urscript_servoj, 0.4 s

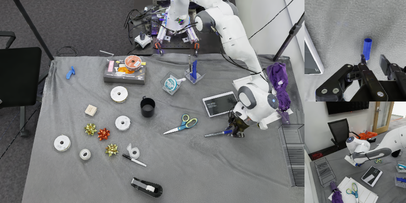R joints 27 69 -5 -53 -15 117 112, 723 254 40, 6 -30 -95, 99 17 1, 34. Camera 1208 -183 1381, -45 1 -90, 0 100 1
servoj([0.4746, 1.1994, -0.0870, -0.9239, -0.2636, 2.0345, 1.9465])
rq_move(158)

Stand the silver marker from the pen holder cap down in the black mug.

servoj([-0.0200, 1.0014, 0.2288, -1.2332, 0.1171, 2.1986, 1.4081])
rq_move(157)
